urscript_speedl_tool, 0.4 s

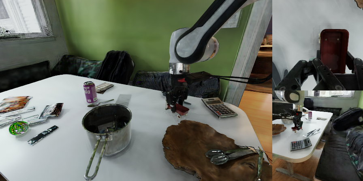R 186 342 506, 1 99 -17, -82 -9 -56, 51. Camera 384, -1 43 90, 100 3 0

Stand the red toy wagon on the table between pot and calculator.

speedl(in_tool([-0.001, 0.000, 0.001, 0.00, 0.00, -0.01]), a=5)
rq_move(223)
